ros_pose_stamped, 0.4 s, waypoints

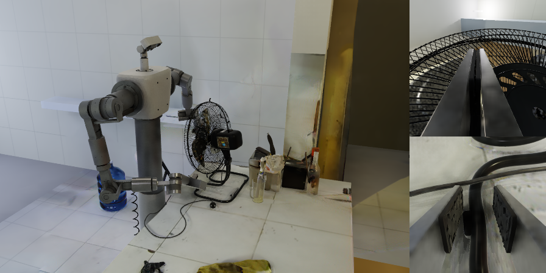R 281 53 20, 10 82 -56, 99 -13 0, 27. L 222 184 323, 8 -81 58, -2 -58 -81, 0. Camera 941 -1678 998, -32 88 -34, 94 34 0
right_pose: {position: {x: 0.2810, y: 0.0532, z: 0.0202}, orientation: {x: -0.665, y: -0.583, z: -0.349, w: 0.309}}
right_gripper: {position: 0.0267}
left_pose: {position: {x: 0.2216, y: 0.1839, z: 0.3232}, orientation: {x: -0.041, y: 0.458, z: -0.888, w: 0.012}}
left_gripper: {position: 0.0000}

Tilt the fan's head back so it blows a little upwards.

right_pose: {position: {x: 0.2805, y: 0.0532, z: 0.0166}, orientation: {x: -0.666, y: -0.583, z: -0.348, w: 0.309}}
right_gripper: {position: 0.0263}
left_pose: {position: {x: 0.2216, y: 0.1840, z: 0.3232}, orientation: {x: -0.041, y: 0.458, z: -0.888, w: 0.011}}
